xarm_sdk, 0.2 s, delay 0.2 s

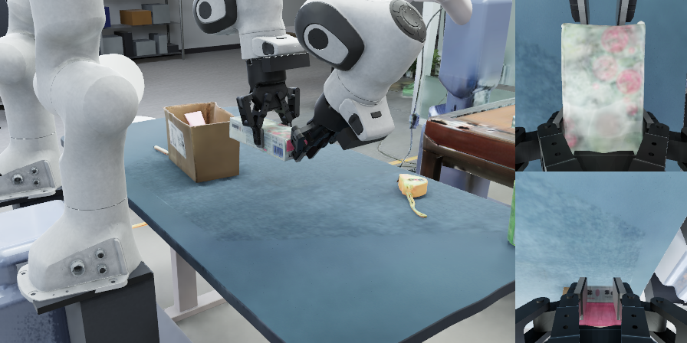R 341 -430 219, -1 65 -76, -100 -2 0, 24. L 339 -330 221, 1 -17 -98, -100 -2 0, 56. Camera -253 -1166 539, 52 78 -36, 83 -55 -1
right.set_servo_cartesian([341.0, -429.9, 218.9, -179.6, 40.4, -88.4])
right.set_gripper_position(243)
left.set_servo_cartesian([338.6, -329.9, 220.9, -179.8, -10.0, -88.7])
left.set_gripper_position(557)

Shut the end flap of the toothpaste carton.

right.set_servo_cartesian([343.6, -509.1, 251.1, -180.0, 40.2, -88.7])
right.set_gripper_position(833)
left.set_servo_cartesian([339.2, -328.4, 184.3, -179.9, -9.9, -88.6])
left.set_gripper_position(158)
